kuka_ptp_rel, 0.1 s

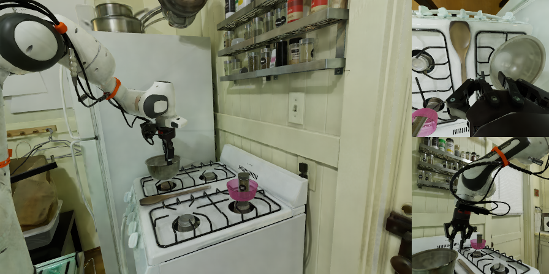R joints 20 8 16 -118 7 131 33, 470 371 164, 0 16 -99, 4 99 16, 39. Camera 273 -532 468, 38 90 -22, 91 -40 -6

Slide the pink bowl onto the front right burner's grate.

PTP_REL {A1 -0.24, A2 1.01, A3 -0.64, A4 1.91, A5 -1.70, A6 -1.66, A7 0.04}
GRIP(36.5)
